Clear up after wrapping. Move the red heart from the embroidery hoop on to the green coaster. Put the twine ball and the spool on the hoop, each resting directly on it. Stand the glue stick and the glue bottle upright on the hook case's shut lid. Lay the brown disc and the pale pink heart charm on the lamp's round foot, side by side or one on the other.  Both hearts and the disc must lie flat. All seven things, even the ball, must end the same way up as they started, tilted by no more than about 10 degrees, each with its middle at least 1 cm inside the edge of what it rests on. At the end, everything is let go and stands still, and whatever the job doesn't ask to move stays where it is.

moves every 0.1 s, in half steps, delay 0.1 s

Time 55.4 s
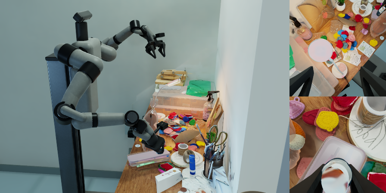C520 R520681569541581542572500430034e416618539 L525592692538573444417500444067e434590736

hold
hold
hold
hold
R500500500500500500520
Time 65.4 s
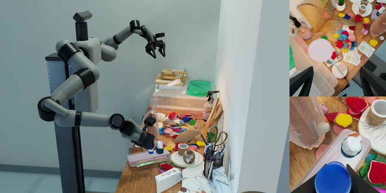C520 R508674566542571557580501440027e402611536 L525592692538573444417500444067e434590736

R498524500
R504508502
R502502502
hold
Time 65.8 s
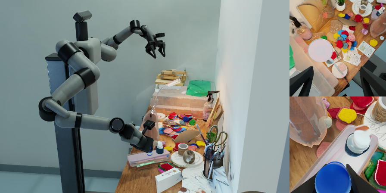C520 R507677566542571557580501441027e402611535 L525592692538573444417500444067e434590736

hold
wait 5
R500502502500500500523
R498502502500500500523
R500500500500500500514
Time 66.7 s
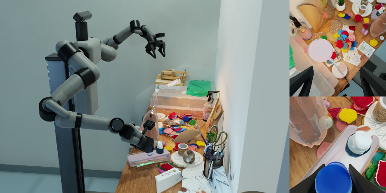C520 R507677566541571557581501441046e402611536 L525592692538573444417500444067e434590736

R504498496
R497488490
R490478481
R482472480
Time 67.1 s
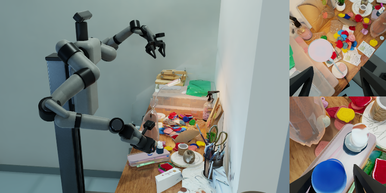C520 R508674562544571555580498439047e401611536 L525592692538573444417500444067e434590736

R473476491
R476480486
R482482482
R497486468500502504500
